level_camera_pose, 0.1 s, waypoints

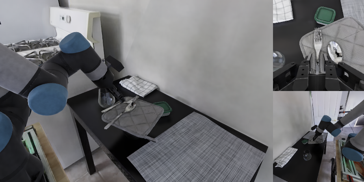R -67 366 532, 41 87 28, 55 0 -83, 24. Camera 527, 0 53 85, 100 -1 0
R483592383541587528555500417024

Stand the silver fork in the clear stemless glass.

R483594383541587527555500416024
